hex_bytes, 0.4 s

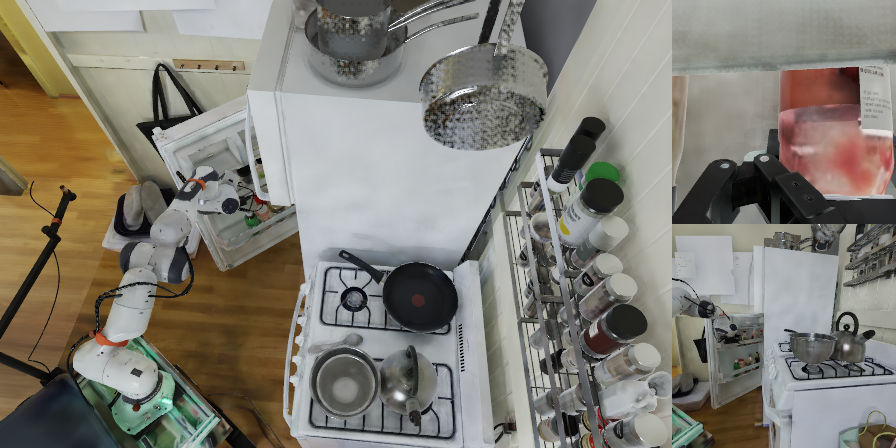R -525 1574 1236, -37 48 80, -91 0 -42, 67. Camera 1517, 0 85 53, 100 0 0

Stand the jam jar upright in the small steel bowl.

80A7FD7FD80080B800B04
